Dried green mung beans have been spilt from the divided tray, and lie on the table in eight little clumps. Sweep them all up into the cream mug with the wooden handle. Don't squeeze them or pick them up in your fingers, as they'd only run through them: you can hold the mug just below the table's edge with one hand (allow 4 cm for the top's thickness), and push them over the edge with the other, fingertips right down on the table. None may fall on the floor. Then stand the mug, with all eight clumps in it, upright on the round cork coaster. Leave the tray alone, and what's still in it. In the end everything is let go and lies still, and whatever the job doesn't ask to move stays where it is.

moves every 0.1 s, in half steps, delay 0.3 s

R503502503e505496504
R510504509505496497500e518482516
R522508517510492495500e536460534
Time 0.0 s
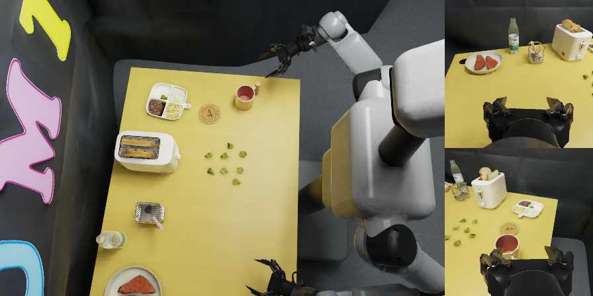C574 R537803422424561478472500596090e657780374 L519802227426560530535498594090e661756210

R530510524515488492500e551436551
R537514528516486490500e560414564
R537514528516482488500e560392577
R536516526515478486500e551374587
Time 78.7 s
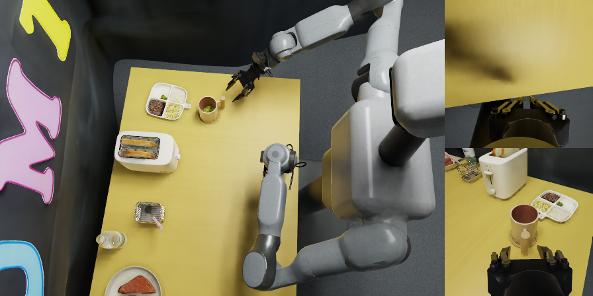C574 R506822402438572468454500589060e632723436 L567830329530594515515480597016e527762227

R506490506
hold
hold
hold
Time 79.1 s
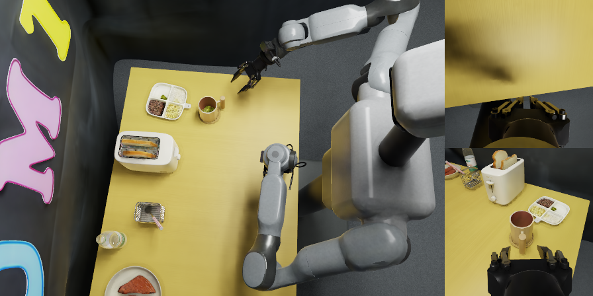C574 R510812405437571468455501590060e645726431 L567830329530594515515480597016e527762227

hold
hold
hold
hold
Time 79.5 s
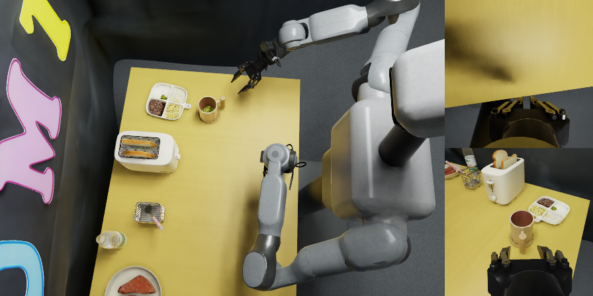C574 R511812405437571468455501590060e645726431 L567830329530594515515480597016e527762227

hold
hold
hold
hold
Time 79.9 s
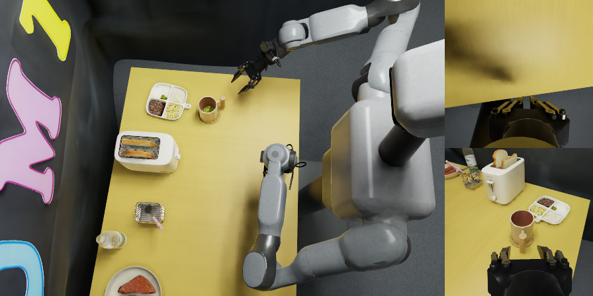C574 R511812405437571468455501589060e645726431 L567830329530594515515480597016e527762227

hold
hold
hold
hold
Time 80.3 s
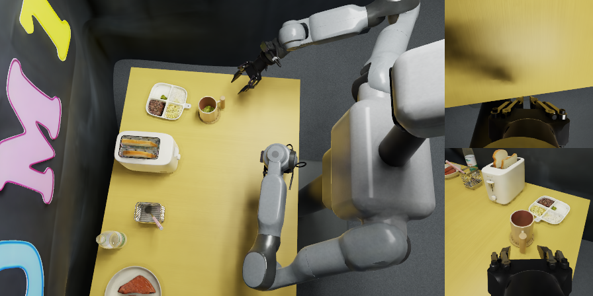C574 R511812405437571468455501589060e645726431 L567830329530594515515480597016e527762227

done
